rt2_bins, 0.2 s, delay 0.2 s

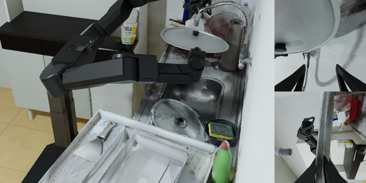R 673 77 335, -12 99 8, -15 6 -99, 9. L 672 330 396, 56 -39 -73, 52 85 -5, 57. Base. Camera 829 -1437 1181, -22 78 -58, 96 28 0

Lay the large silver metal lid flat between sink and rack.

0 127 130 126 127 129 127 255 120 109 133 132 149 134 107 128 128 128
